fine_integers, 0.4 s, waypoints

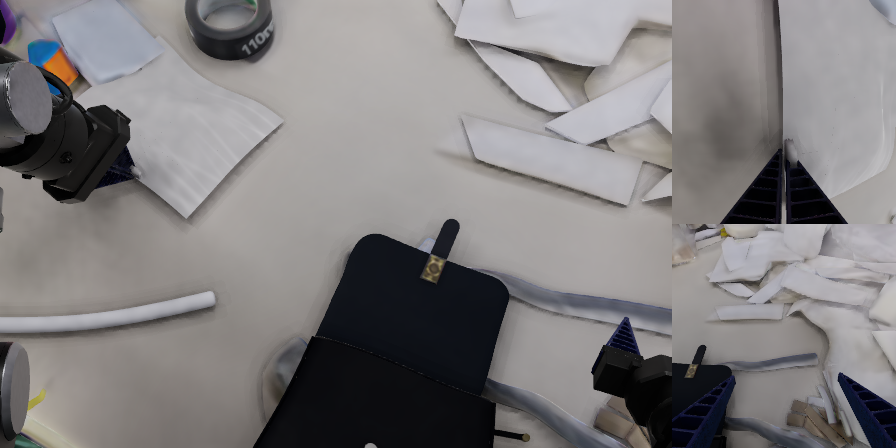R 432 -212 222, 78 14 -61, 17 -99 -2, 103. L 416 420 20, 33 -7 -94, 92 -20 34, 6. Camera 149 -8 879, 34 17 -92, 45 -89 0
43159,-21162,22250,-27297,-2169,-13508,10340,41599,41969,1989,22237,17889,3172,597

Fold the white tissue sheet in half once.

43159,-21162,22250,-27297,-2169,-13508,10340,40780,41727,2598,22254,17882,3136,0
